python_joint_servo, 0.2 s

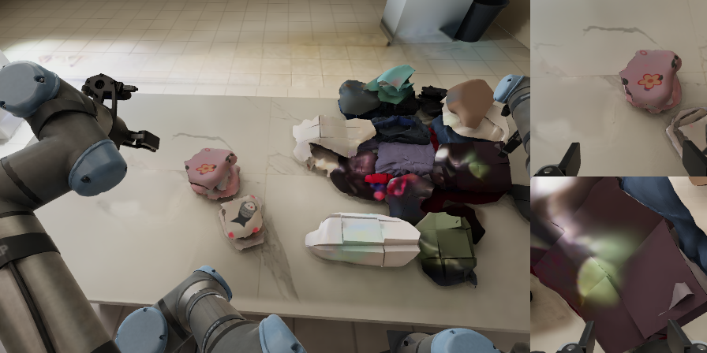R joints -111 -126 -61 -83 90 -65, 641 -739 194, 0 0 -100, 69 -72 -1, 65. L joints -44 -53 -110 -85 70 42, 375 412 428, 49 1 -87, -1 -100 -2, 88. Camera -74 68 905, 62 4 -79, 6 -100 -1
right.servo_j([-1.937, -2.204, -1.069, -1.447, 1.568, -1.138])
right.gripper.move(0.065)
left.servo_j([-0.775, -0.924, -1.927, -1.478, 1.226, 0.741])
left.gripper.move(0.088)

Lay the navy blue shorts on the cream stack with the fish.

right.servo_j([-1.846, -2.189, -0.986, -1.519, 1.568, -1.277])
right.gripper.move(0.066)
